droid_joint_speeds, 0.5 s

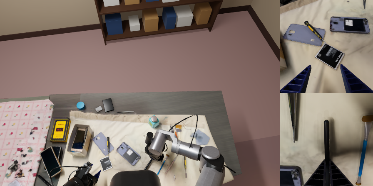R joints -60 -46 71 -96 -69 72 13, 305 -121 23, -5 5 -100, -63 -77 -1, 9. L joints 32 61 -14 -132 39 20 95, 257 217 91, 61 -46 -64, -60 -80 0, 59. Camera 65 -45 1320, 48 -2 -88, -5 -100 -1

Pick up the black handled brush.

[0.01, 0.02, 0.01, 0.05, -0.01, -0.02, -0.05, 0.77, 0.00, 0.00, 0.00, 0.00, 0.00, 0.00, 0.00, 0.42]
